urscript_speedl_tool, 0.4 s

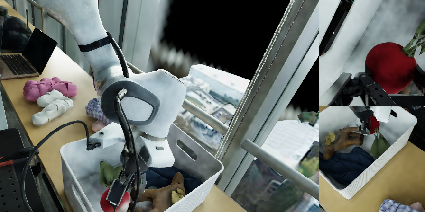R -3 477 332, -19 96 -21, 26 25 93, 61. Camera 554, 11 48 87, 97 -22 0

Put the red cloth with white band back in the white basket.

speedl(in_tool([-0.001, 0.002, 0.036, 0.01, -0.01, 0.00]), a=5)
rq_move(192)
